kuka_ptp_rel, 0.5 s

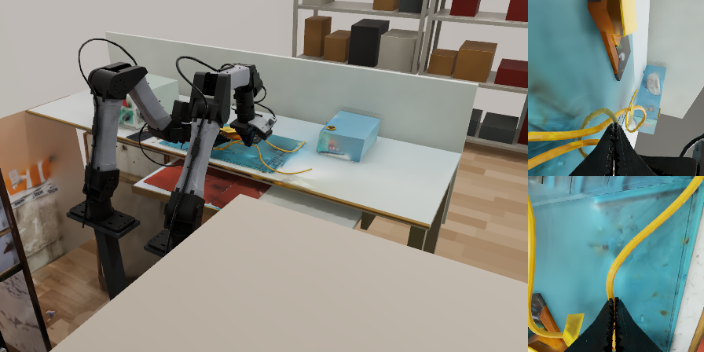R joints 12 133 125 -75 1 105, 467 -47 98, 11 1 -99, -99 5 -11, 4. L joints -7 107 44 40 20 -82, 466 37 94, 82 -45 -36, 32 -16 93, 2. Camera -669 -777 724, 75 44 -49, 51 -86 0

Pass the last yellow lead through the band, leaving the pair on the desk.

R: PTP_REL {A1 -0.17, A2 1.51, A3 1.24, A4 0.07, A5 -0.34, A6 -2.49}
R: GRIP(20.3)
L: GRIP(17.2)
